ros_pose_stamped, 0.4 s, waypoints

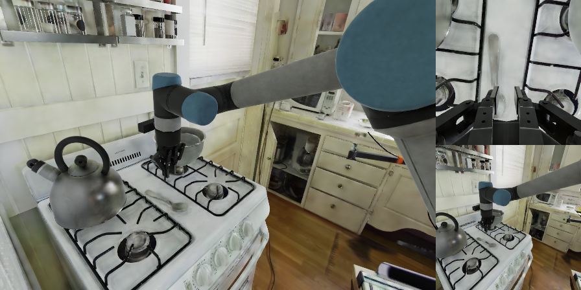R 740 -122 137, 5 -3 -100, -19 -98 2, 22. Camera 386 372 519, 32 -84 -43, -92 -38 5
pose: {position: {x: 0.7402, y: -0.1218, z: 0.1368}, orientation: {x: 0.995, y: -0.097, z: 0.027, w: 0.012}}
gripper: {position: 0.0220}

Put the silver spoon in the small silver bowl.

pose: {position: {x: 0.7376, y: -0.0946, z: 0.1063}, orientation: {x: 0.996, y: -0.088, z: 0.017, w: 0.002}}
gripper: {position: 0.0222}
